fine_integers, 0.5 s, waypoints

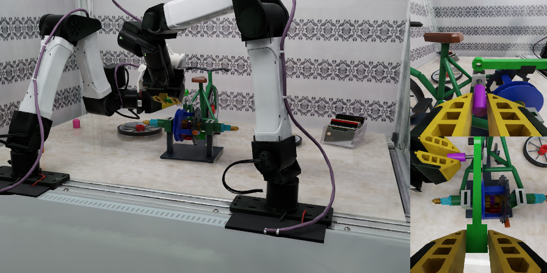R 216 20 175, 63 4 -77, 4 -100 -2, 21. L 349 69 143, 5 -100 1, -100 -5 0, 12. Camera -865 -412 398, 92 29 -27, 30 -95 1
21636,1977,17451,-29257,-547,-10477,2126,34895,6881,14280,12449,-11796,12531,1217

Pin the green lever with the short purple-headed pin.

21623,1989,17435,-29259,-551,-10460,0,34888,7707,14379,12391,-11815,12544,798
